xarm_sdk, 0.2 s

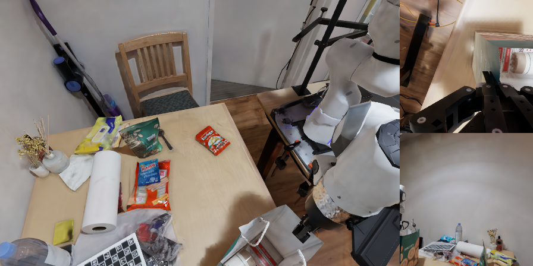R 394 356 246, 0 0 -100, 92 38 0, 3. Camera 674 429 788, -17 -61 -77, -96 27 0
arm.set_servo_cartesian([393.8, 356.3, 245.9, -180.0, -0.2, 112.5])
arm.set_gripper_position(27)

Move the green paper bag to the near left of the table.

arm.set_servo_cartesian([393.9, 356.2, 245.9, -180.0, -0.2, 112.5])
arm.set_gripper_position(390)
